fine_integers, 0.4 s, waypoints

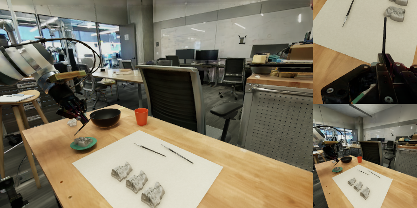R 464 125 140, 25 -62 -74, -93 -37 -1, 4. Camera 240 -468 387, 70 64 -31, 67 -74 -2
46399,12495,13965,21591,-14700,8316,365

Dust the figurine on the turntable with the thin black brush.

47068,12529,12902,21292,-14690,8382,0
